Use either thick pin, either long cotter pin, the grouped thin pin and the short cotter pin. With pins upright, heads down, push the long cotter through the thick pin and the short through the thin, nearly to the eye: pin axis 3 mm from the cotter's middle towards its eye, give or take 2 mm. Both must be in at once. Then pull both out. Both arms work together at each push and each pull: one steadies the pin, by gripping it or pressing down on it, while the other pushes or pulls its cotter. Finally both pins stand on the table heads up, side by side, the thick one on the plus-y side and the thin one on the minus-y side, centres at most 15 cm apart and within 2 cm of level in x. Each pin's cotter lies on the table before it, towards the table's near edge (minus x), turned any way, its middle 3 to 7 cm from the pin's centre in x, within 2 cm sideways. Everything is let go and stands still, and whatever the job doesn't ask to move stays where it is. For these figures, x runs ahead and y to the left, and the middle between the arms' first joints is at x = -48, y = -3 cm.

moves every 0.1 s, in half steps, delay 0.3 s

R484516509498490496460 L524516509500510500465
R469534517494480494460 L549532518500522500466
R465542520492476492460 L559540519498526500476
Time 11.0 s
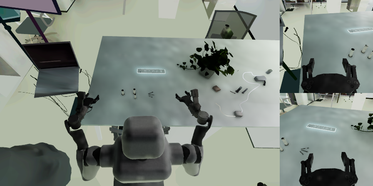C556 R586733404470529591595498532072e593755279 L421733398519528594598500480073e430757271

R465540520492476492469 L557538521498524500494
R463542522492476492481 L559536521498524500500
R465540520494476492491 L557536521498524500500
R465540520494476492500 L557536521500526502500
R465542522492476492500 L559538521500526502500
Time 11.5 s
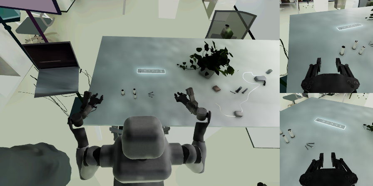C556 R578741408455536582587495550013e600752283 L435742402538528588592500461039e427756273

R465540520492476494500 L557538521498524500500
R465540520492476492500 L557538521498524500500
R465542522492476492500 L559538521498526502500
R467538522494476492500 L555538522498524502500
R467540520494476492500 L555536524500524500500
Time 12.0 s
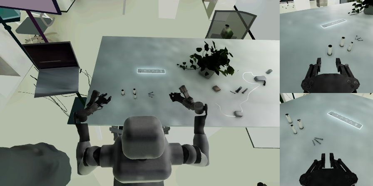C556 R569751413441544568574494567012e606747293 L450751407556529578581501441039e424755280

R465540522494476492500 L559538523500526500500
R465540520492478492500 L555536522498524502500
R465538520492478492500 L555536522498524502500
R465540522494476492500 L557536523500526500500
R465538522494476494500e497468562 L557536521500524500500
